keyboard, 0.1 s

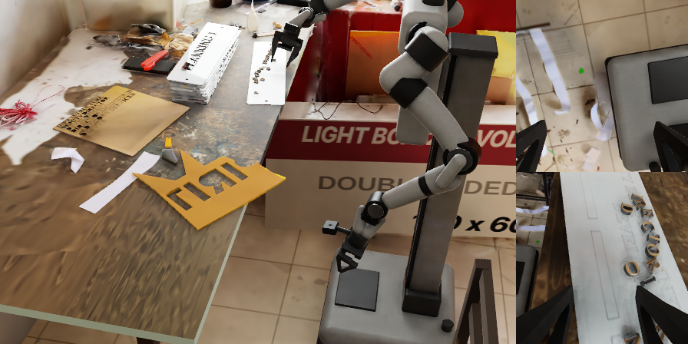R 74 1018 1971, -35 59 -73, -94 -25 24, 52. L 270 1409 1418, -28 95 11, 39 1 92, 90. Base. Camera 1037, 0 60 80, 100 0 0

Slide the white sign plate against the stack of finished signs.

R> x1 L> x1 B 4 3 0.0
